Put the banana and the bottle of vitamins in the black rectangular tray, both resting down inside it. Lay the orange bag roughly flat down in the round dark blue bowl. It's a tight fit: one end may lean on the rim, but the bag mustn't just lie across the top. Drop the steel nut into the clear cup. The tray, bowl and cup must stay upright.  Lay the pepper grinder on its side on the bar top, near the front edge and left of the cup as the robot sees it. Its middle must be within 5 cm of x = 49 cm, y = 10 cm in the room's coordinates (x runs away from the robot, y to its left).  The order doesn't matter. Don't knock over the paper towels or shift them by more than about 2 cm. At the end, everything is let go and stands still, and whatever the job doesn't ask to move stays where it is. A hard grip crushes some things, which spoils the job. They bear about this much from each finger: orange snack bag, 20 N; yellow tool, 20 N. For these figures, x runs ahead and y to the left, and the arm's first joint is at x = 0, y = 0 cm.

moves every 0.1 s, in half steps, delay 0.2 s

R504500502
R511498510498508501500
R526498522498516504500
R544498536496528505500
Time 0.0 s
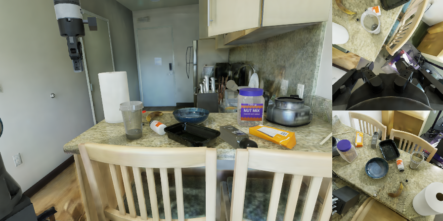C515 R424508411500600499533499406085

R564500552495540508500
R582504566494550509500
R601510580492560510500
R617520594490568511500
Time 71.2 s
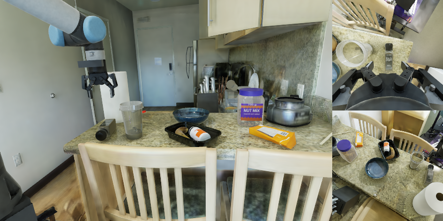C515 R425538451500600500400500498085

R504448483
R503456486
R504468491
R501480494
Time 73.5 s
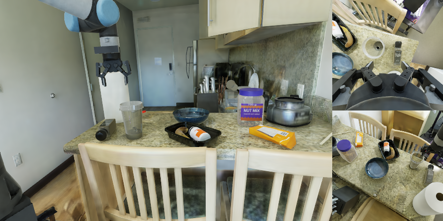C515 R444526457501600501400501494085

R782518543502482496500
R731518531502486499500
R773532518502484496500
R704528507502488499500
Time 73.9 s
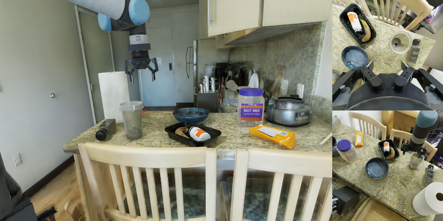C515 R479526465502600502401503486085

R751544492501486497500
R791564469501482497500
R741556469501486497500
R775576443500484496500
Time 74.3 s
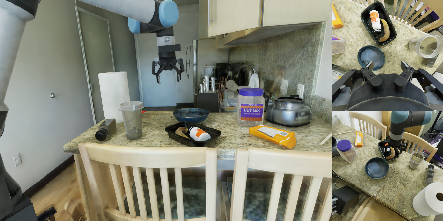C515 R504529466503600503402504481085

R702562452501488497500
R733580427500486496500
R757598400500484496500
R708584413501486497500
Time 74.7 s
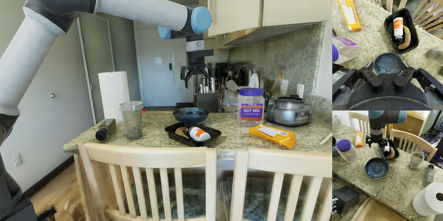C515 R535536461505600504403506475085

R723598388500484496500
R718610370500484496500
R671590393499488498500
R669598378498488497500
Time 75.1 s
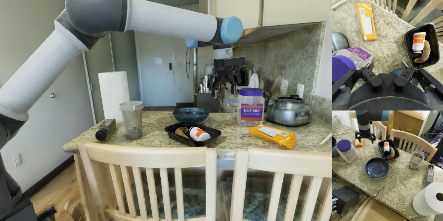C515 R562545450507600504405508469085

R655600375499488498500
R644600372498488497500
R623592381499488498500
R592574406499492498500
